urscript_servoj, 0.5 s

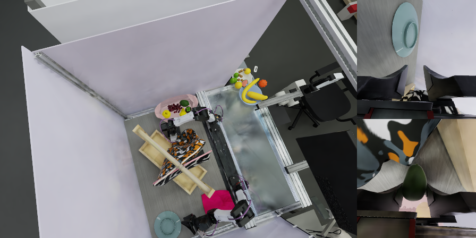R joints -5 116 80 -55 -11 -87, 363 -336 25, 1 20 -98, 99 -13 -2, 59. L joints 14 108 49 34 3 -89, 497 378 107, 90 16 -41, 40 9 91, 45. Camera 389 -95 1432, -7 -22 -97, -95 30 0
servoj([-0.0869, 2.0196, 1.3935, -0.9526, -0.2007, -1.5224]) # right
rq_move(81) # right
servoj([0.2375, 1.8787, 0.8638, 0.5947, 0.0530, -1.5571]) # left
rq_move(122) # left

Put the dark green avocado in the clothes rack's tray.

rq_move(171) # right
servoj([0.2436, 1.8580, 0.8231, 0.5134, 0.0517, -1.5326]) # left
rq_move(118) # left
